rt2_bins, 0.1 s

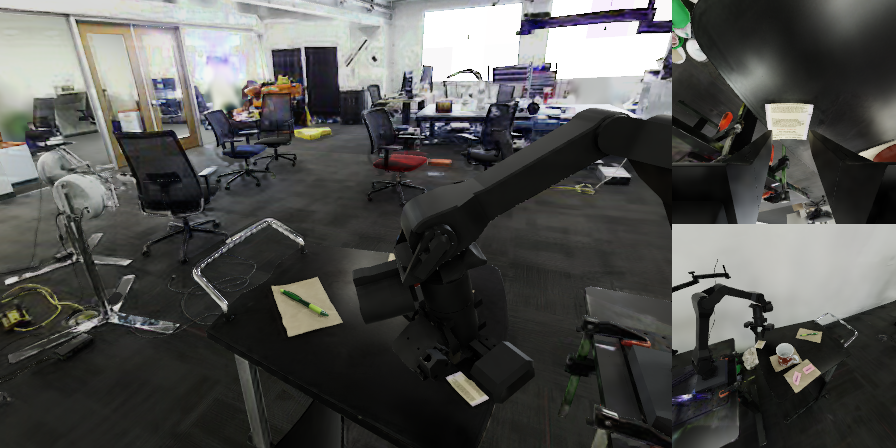R 306 123 54, -19 -25 -95, 79 -61 0, 34. Camera 285 538 453, 42 -81 -41, -90 -44 -4

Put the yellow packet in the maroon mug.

0 128 128 128 128 128 128 144
